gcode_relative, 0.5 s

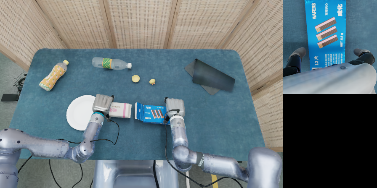R 412 -140 80, 0 24 -97, 100 -3 -1, 94, tips 5 71 140, -2 152 142, -12 76 84, -30 80 77, -49 79 77. L 415 153 53, -1 -25 -97, 100 -2 -1, 74, tips 7 77 130, 18 141 142, 24 86 75, 38 85 65, 53 88 52. Camera 197 -29 835, 37 2 -93, 6 -100 0

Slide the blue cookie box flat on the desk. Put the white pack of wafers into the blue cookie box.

T1 G91 G1 X-2.7 Y-2.6 Z-6.6 A0.1 B-0.2 C0.7 S99.6
T2 G91 G1 X-2.3 Y-2.8 Z-0.9 A0.0 B0.0 C0.0 S54.8
